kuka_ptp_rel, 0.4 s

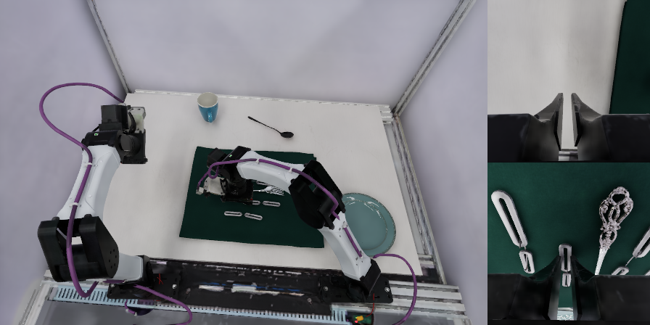R joints 51 133 106 -64 2 -35, 276 6 19, 2 -2 -100, 100 -5 2, 12. L joints 6 80 70 -45 3 5, 333 337 180, 56 0 -83, 1 -100 0, 11. Camera -162 28 930, 55 0 -84, 1 -100 1

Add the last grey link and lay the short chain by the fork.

R: PTP_REL {A1 -0.01, A2 -0.07, A3 0.05, A4 -0.09, A5 0.00, A6 0.00}
R: GRIP(5.3)
L: GRIP(10.0)
